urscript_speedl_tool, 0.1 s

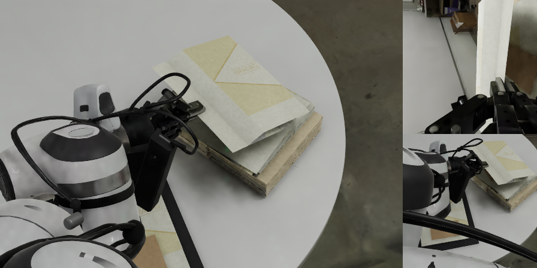R -8 877 620, 72 36 59, -28 93 -23, 4. Camera 1032, 0 84 55, 100 0 0

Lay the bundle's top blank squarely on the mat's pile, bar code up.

speedl(in_tool([0.001, 0.007, 0.001, 0.00, 0.00, 0.00]), a=5)
rq_move(255)
